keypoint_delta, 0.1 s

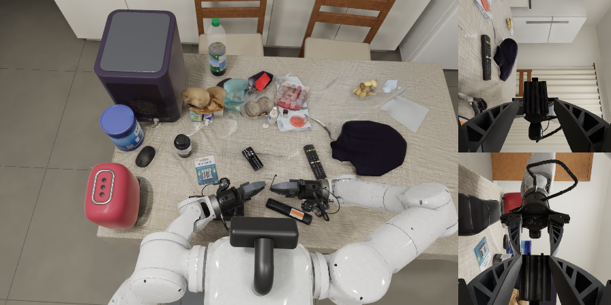R 159 1032 309, -100 1 4, -1 -100 0, 33. L 114 1031 309, 92 0 39, 0 -100 0, 52. Camera 1234, 0 92 39, 100 0 0

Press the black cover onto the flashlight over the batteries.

R500500500500496500500505500 L501500500500505501500496501
